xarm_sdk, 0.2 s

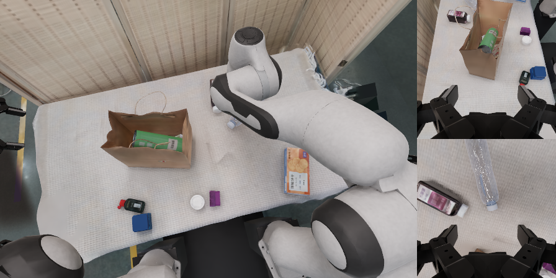R 530 -172 229, -1 -1 -100, -94 -34 1, 85. L 462 444 441, 0 -57 -82, -100 0 0, 85. Camera 153 12 1008, 30 -7 -95, -21 -98 0
right.set_servo_cartesian([530.2, -172.2, 229.4, 179.5, -0.5, -70.4])
right.set_gripper_position(847)
left.set_servo_cartesian([462.5, 444.2, 441.4, 179.8, -34.9, -89.8])
left.set_gripper_position(850)

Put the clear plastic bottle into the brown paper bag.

right.set_servo_cartesian([545.1, -199.9, 193.5, 180.1, -0.1, -66.3])
right.set_gripper_position(849)
left.set_servo_cartesian([462.4, 444.0, 441.5, 179.8, -35.0, -89.9])
